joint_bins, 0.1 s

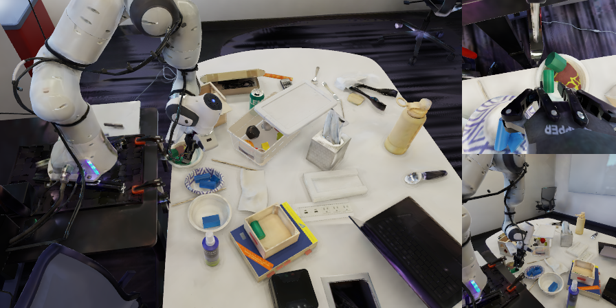R joints 8 43 6 -143 26 165 2, 291 97 41, -37 11 -92, 28 96 0, 41. Camera 353 -753 1087, 9 62 -78, 99 -14 0

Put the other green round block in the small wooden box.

128 130 129 128 128 130 128 119
